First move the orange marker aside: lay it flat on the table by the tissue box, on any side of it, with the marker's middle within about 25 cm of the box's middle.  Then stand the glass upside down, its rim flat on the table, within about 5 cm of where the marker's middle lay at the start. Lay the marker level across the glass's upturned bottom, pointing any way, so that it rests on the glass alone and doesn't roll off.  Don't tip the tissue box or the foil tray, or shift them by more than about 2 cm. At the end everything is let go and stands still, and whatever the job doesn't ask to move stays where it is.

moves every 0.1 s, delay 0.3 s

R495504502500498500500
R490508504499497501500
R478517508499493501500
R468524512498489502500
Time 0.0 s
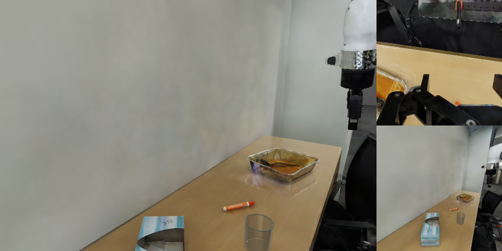C513 R621543426516597516450522416089e705484342

R468525512497489502500
R466527513496488502500
R464528514496488502500
R461529514496487502500
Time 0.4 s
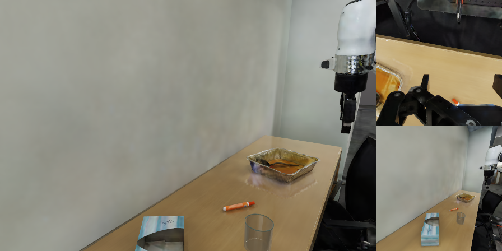C513 R614548428514598517456521413089e702482345

R469523511496490502500
R468523511496489502500
R466523513496488502500
R461525514496487503500
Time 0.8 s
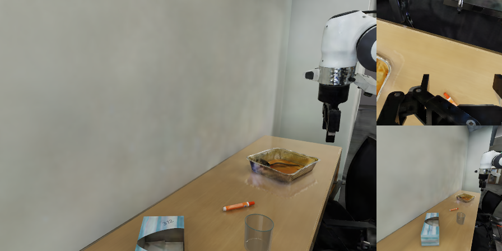C513 R605556431511598516465519408089e696478352

R468519512496490502500
R466520513496490502500
R463520515496489502500
R458523517495487502500
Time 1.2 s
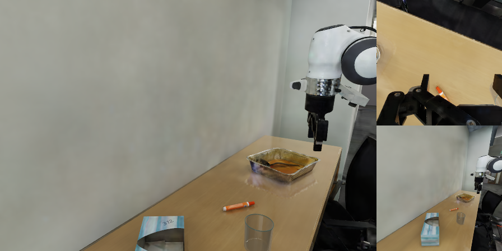C513 R597564434508599515475517405089e690475358

R465518514496490502500
R464520515496490501500
R462521516496489501500
R458524517496487502500
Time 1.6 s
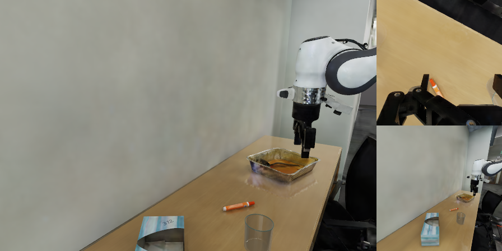C513 R588571437505599513485514402089e681474364

R465519515496490502500
R464521516496490501500
R462522517496489501500
R457524518496487502500
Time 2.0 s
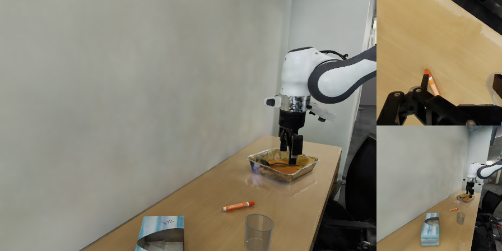C513 R580576439504599511494511401089e673473369

R464519516497490502500
R463521517497490501500
R461522518497489501500
R457524519496488501500
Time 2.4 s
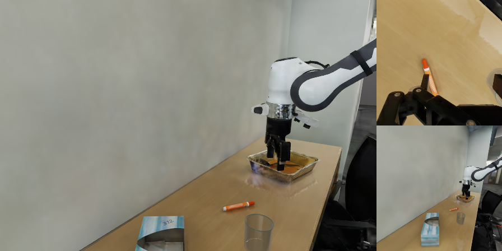C513 R570584443502600508505507400089e661474376

R464520517497490501500
R463522517497490501500
R461524517497489502500
R458525517497488502500
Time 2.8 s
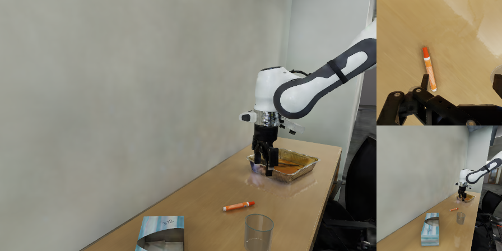C513 R561591446502600505515504401089e651477381

R464521515498490502500
R468521513498492501500
R473519512498493502500
R476517511498494502500
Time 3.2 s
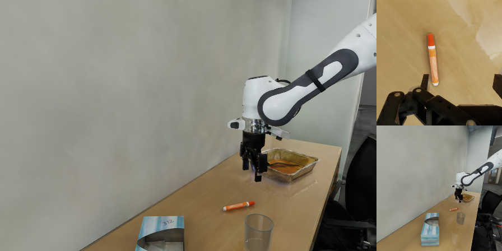C513 R554597449501600503524502403089e643480386

R479514510498495502500
R482512509498496502500
R484509509499496502500
R486508508499497502500
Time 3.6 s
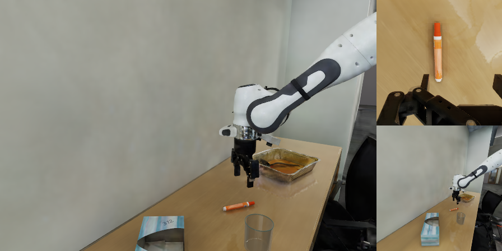C513 R548604451502600501530501405089e635485390

R488507507499498502500
R489508506499498502500
R490508505499498503500
R490506505499498503500
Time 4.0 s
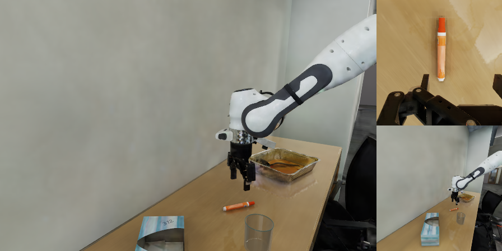C513 R546607452502600501532500405089e632487391

R491503505499499503500
R492500505
R493499505
R493498504
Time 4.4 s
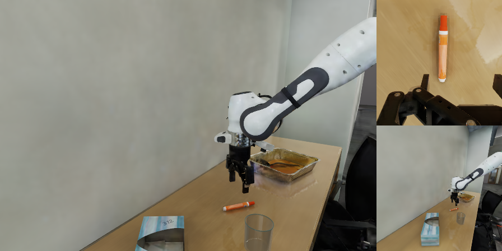C513 R545610452502600500533500405089e631488392

R493499504
R494499503
R496500503
R498501501
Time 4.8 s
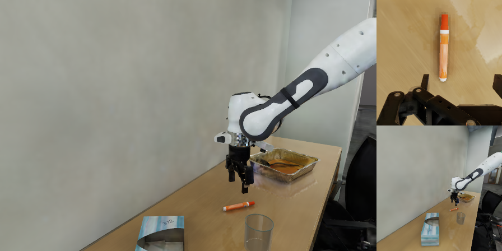C513 R544609453501600500533500406089e631488393

R499501500
hold
hold
hold
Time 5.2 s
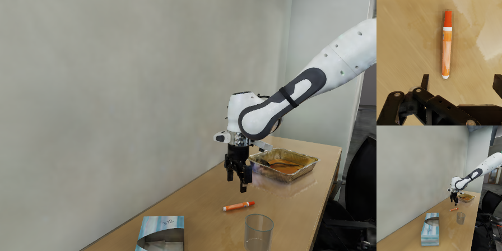C513 R543610453500600500533500406089e631489393

hold
R502504502500500500487
R504509504500500500487
R508522508500501500477
R512532511500501500487
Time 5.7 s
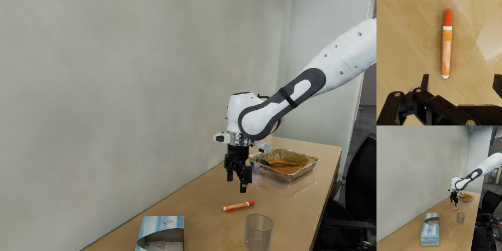C513 R543610453500600500533500406086e630489394

R511529509500501499488
R511530507500501499485
R509526504500501500488
R508524503500501500490
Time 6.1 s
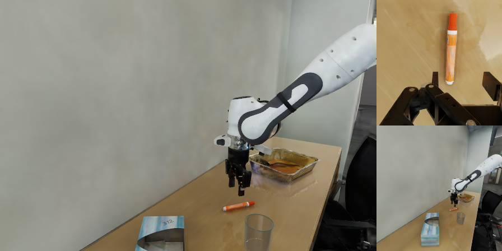C513 R545616456500600500532500405063e628491396

R508521502
R507515501
R506512499500500500488
R505510498500500500488
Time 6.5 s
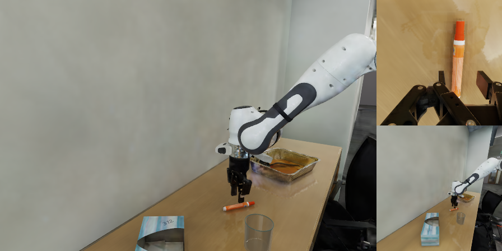C513 R546624458500600499531499405051e626494398

R504510498500500500491
R504510497
R504511498
R504509498
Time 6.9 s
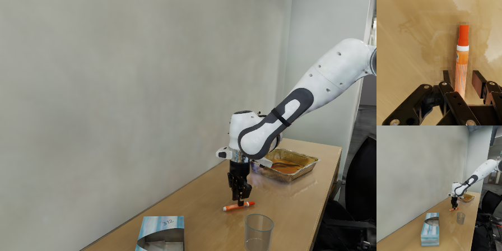C513 R547627459500600499531499405038e625496399

R504508498
R503505497
R503503497
R503501497
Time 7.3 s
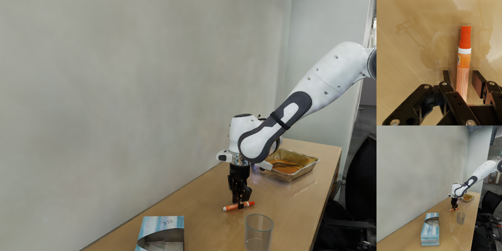C513 R547630459500600500531499405038e624497400

R503500497
R503500497
R503500497
R503500498
R503500498
R502499499
R502498499
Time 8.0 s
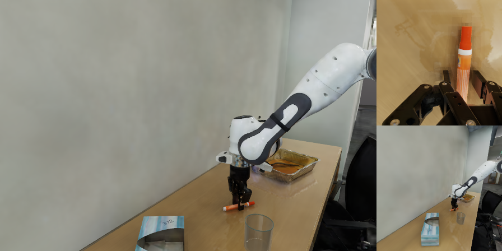C513 R547631459500600499531499405038e623497400

R501497499
R501497499
R501497499
R501498499
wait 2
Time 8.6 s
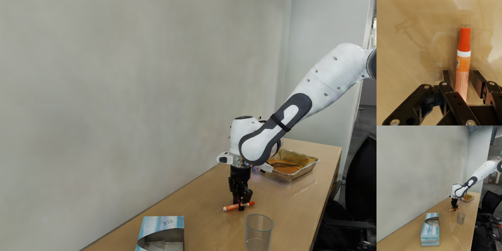C513 R548631459500600500531499405038e624497400

hold
hold
hold
R500500500500500500462
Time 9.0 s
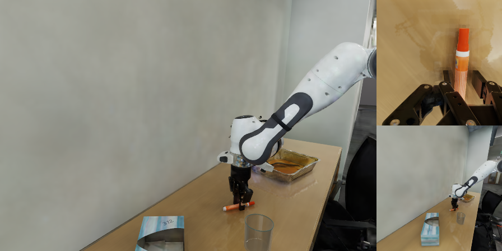C513 R548631458500600499531499405038e624497400

R500500500500500500462
R500500500500500500465
R500500500500500500475
R500500500500500500484
R500500500500500500484
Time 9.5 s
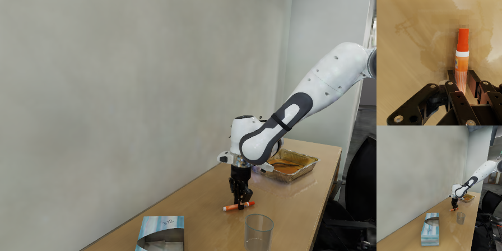C513 R548631458500600499531499405017e624497400

R500500500500500500484
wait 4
R499495499
R498490498
R489483492
R482478485
R474479476
R468482472
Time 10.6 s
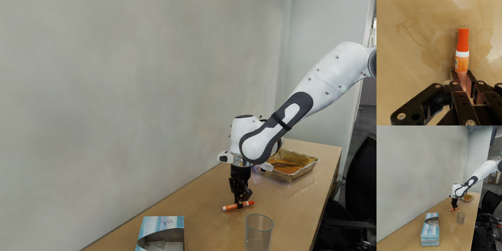C513 R547629458499600500532500405016e624496399

R466486472500503498490
R464491473501504497490
R463495474501504497490
R461498475501503497490
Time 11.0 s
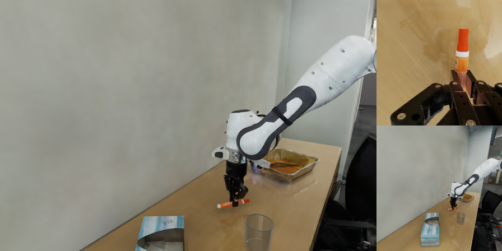C513 R539624450498600499533500406016e624495396

R459503476501503497490
R458506477501503496490
R458509478502503496490
R457511478502503496490
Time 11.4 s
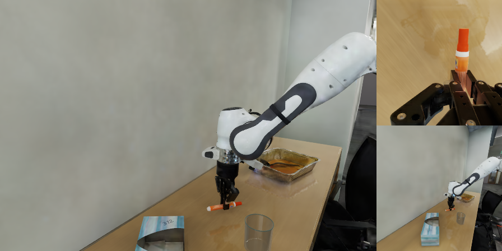C513 R529621439497600498532499405016e621496393

R458513480502503496490
R462514483502503497490
R469513490503503497490
R475514494503503497490
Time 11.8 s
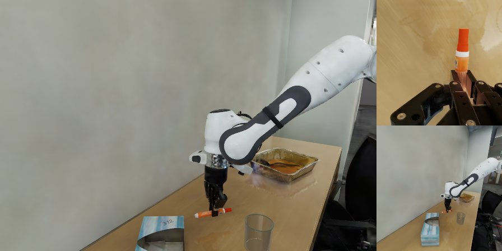C513 R518622430497600497532498405016e616499391

R479514496503503496490
R482514497503503496490
R483514498503503496490
R485513499503503497490
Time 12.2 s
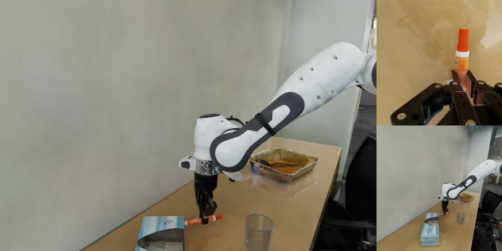C513 R511624425497600498531499405016e612504390

R487511500503502497490
R490511501502502497490
R491512502503502497490
R492513502503502497490
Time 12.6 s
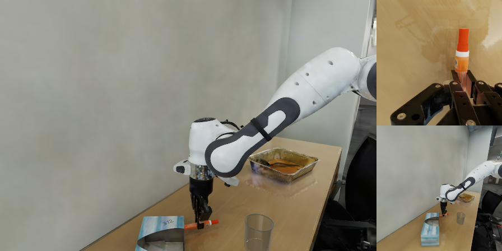C513 R508627423497600498530499405016e609506389

R492512503503502497490
R493510503503502497490
R493508504503502497490
R494506504503502497490
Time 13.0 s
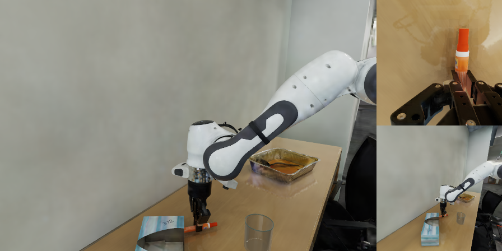C513 R507629422498600497530498405016e608508389

R494505504503502498490
R495505504503502497490
R495504503502502498490
R496503503
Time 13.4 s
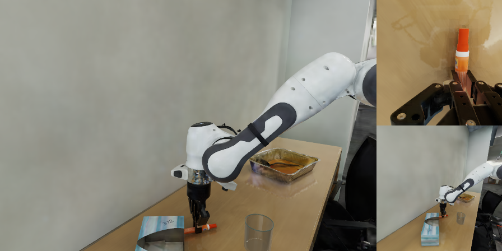C513 R506630422498600498530499405016e607509389

R497502503
R500500502
hold
R502500501
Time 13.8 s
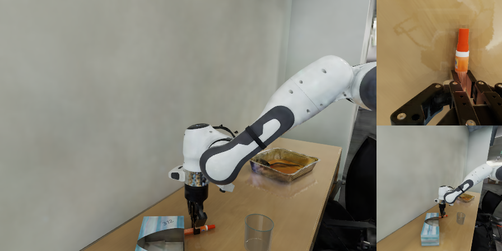C513 R505631423500600499529500404016e606511389

R502500500
hold
hold
hold
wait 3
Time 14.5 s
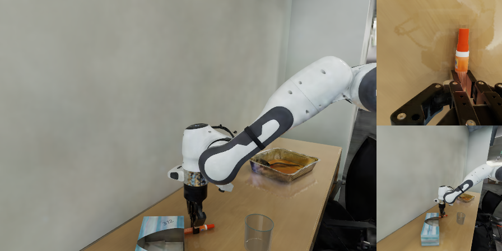C513 R505631423500600500528500404016e606511389

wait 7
R502500499500500500520
R502500500500500500520
R502500500500500500520
R500498500500500500512
R499497500
R498497500
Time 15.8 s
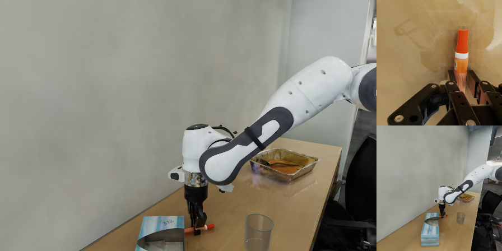C513 R505631423501600500528500404033e606511389

R498497500
R498497500
R499498500
hold
hold
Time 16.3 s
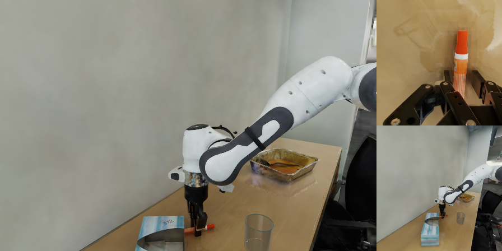C513 R505631423500600500529500404036e606511389

hold
R500493500
R500486500
R505470497501499497507
R509455493502498494507
R518445487504495488515
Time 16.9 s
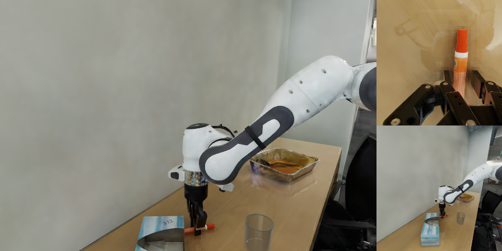C513 R505630423500600500529500404036e607510389

R524439482506493483511
R529443479509492480519
R530450477510491478511
R531462478511490477520
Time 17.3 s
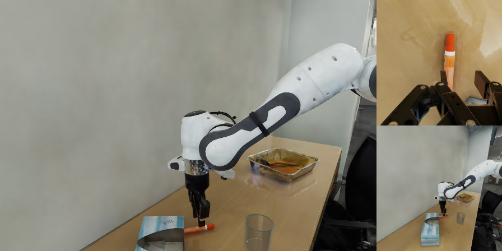C513 R510616419510599502533498406054e610505385

R530472479512490477511
R518485488509494484510
R518494488510494485516
R521499488511493483514
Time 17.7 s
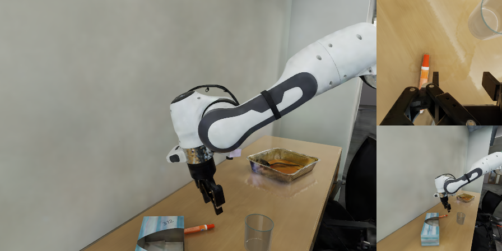C513 R521601410532594513543498410073e611501379

R524507486513492481511
R521513483513492481500
R515516486511493485500
R511517490509494488500
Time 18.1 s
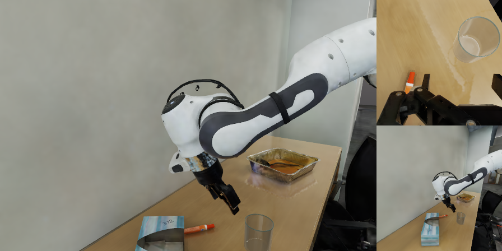C513 R530598405547585525549498413089e610501373

R508515495508495490500
R507513498507497492500
R505511498506497493500
R503510498506498495500
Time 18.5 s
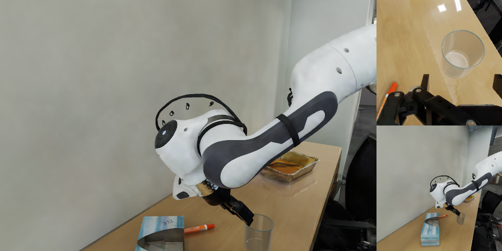C513 R536602399556574536556499417089e607504369

R502509499505498496500
R501509499504498496500
R502509499504498496500
R502509499504498496500
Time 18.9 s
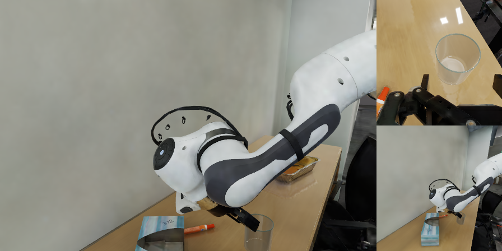C513 R539604398560569541558499418089e606506366

R501509499504499497500
R500507500504499498500
R498506501503500499500
R497505502
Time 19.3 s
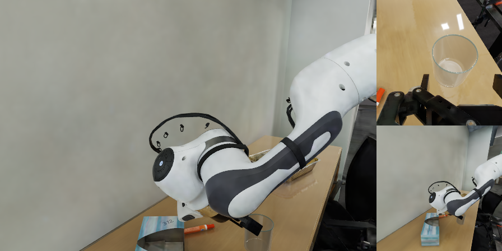C513 R540606397561566544559498419089e605507365

R497504503
R497504503
R497504502
R497504501
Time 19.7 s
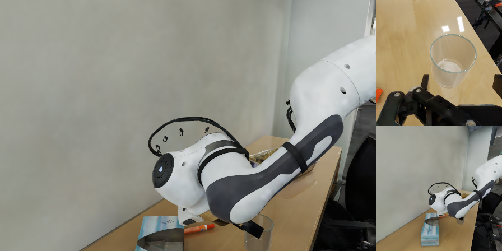C513 R540606396562565544559499419089e605508365

R496503501
R496502500
R496500500
R497499499
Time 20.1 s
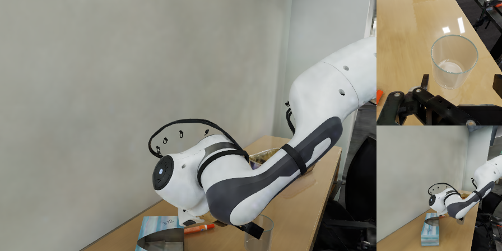C513 R541607397562564545559500419089e604508365

hold
hold
hold
hold
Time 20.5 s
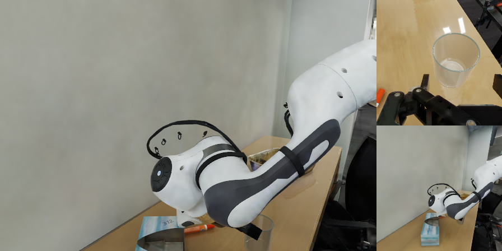C513 R540607397562564545559500419089e604509365

hold
R503504501
R504507502
R509514506
R513520509
R519525515
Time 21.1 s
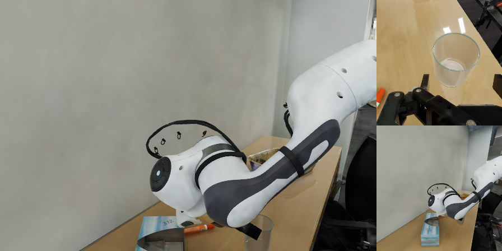C513 R540607397562564545559500419089e603510365

R522526518
R520520515
R520514514
R520508513
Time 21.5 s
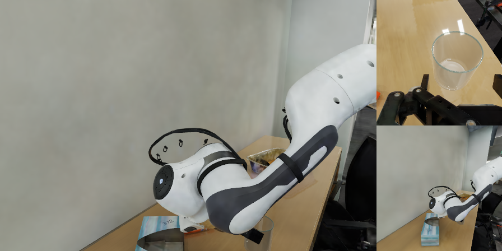C513 R543613400563563546559499419089e603510366

R520504512499499503500
R518501510499499503500
R517500508499499503500
R516499507499499503500
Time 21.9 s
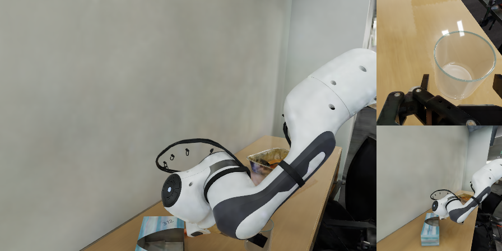C513 R547617403564562546559499419089e603510367

R516499508499499503500
R516500508499499503500
R515500508499499503500
R514500507499500503500
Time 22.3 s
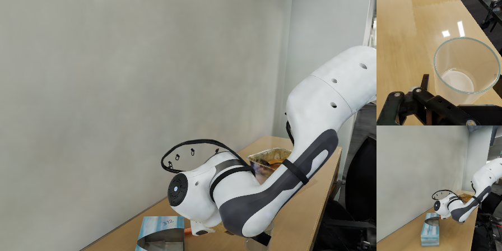C513 R550618405564562546559499419089e605508368

R512500505499500503500
R510499504499500503500
R508499503499499503500
R507499503499499503500
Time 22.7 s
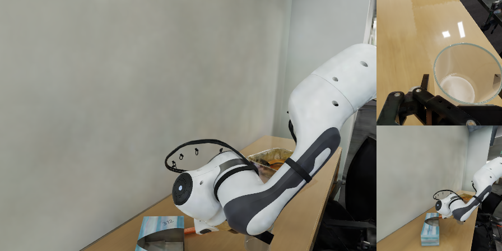C513 R552618407564562546559499419089e606506368

R507499502499499503500
R507500502499499503500
R508499502
R508500502
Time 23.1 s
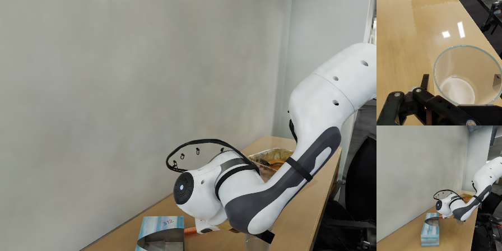C513 R552618407563562546559499419089e606505369

R506501501
R504502500
R501502500
hold
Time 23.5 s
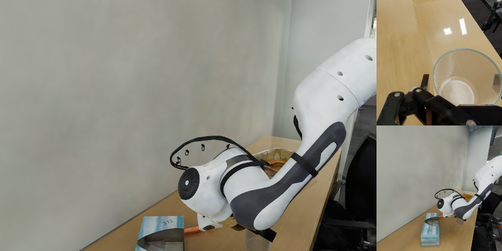C513 R553617408562564546560500420089e608503369

R498501500
R498500500
R498500500
R498500500500500500460
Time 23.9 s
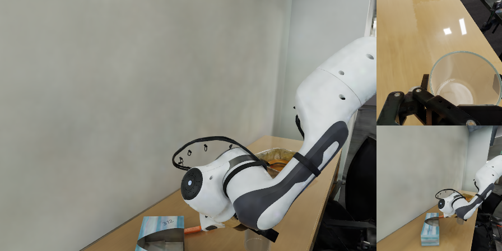C513 R554617408562564546560500420089e609502369

R498501500500500500460
R498501500500500500460
R498501499500501500460
R498501499500501500460
R498501499500500500460
